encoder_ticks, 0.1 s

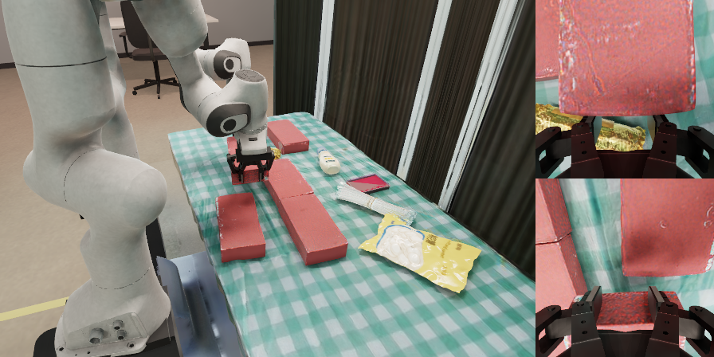R joints 44 3 -4 -151 28 163 71, 358 43 111, 5 22 -98, -98 21 -1, 45. L joints -7 1 17 -149 -23 143 87, 411 293 114, -4 -25 -97, -98 21 -1, 45. Camera 98 -792 654, 30 79 -53, 94 -35 0
2554,2081,1999,325,2366,3902,2852,45,1971,2055,2246,352,1787,3671,3035,45

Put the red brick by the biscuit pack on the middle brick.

2493,2143,1983,435,2416,3830,2688,45,1939,2113,2212,410,1735,3677,2956,45
